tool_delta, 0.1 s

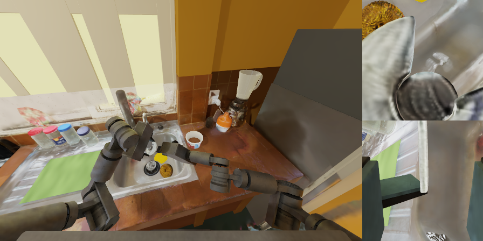R -89 463 375, -77 41 48, 56 79 24, 32. L -168 487 418, 13 89 44, 30 -46 84, 68. Base. Camera 809, 0 60 80, 100 0 0

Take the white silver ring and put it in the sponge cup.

R500500500500500500499 L495499500501500499485 B500500500
